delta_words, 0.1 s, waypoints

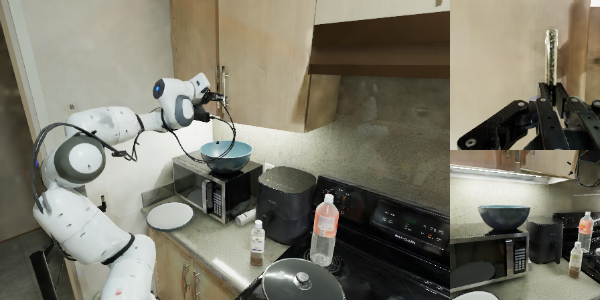R -7 156 1127, 65 19 74, -75 0 66, 13. Camera 858, 0 33 94, 100 0 0

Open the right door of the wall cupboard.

R left 26 up 1 near 60 tipnear 1 close 13
